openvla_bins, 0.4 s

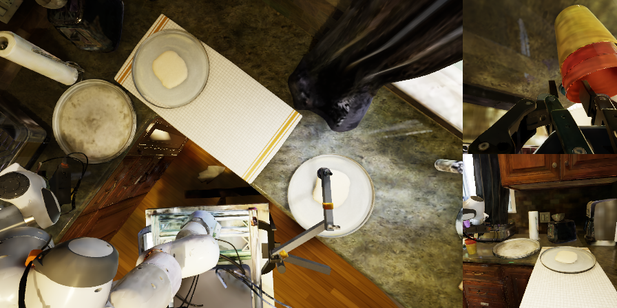R -727 139 831, -49 17 85, 8 98 -15, 26. Camera 900, -7 -1 -100

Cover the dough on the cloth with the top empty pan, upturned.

158 112 91 134 140 125 95
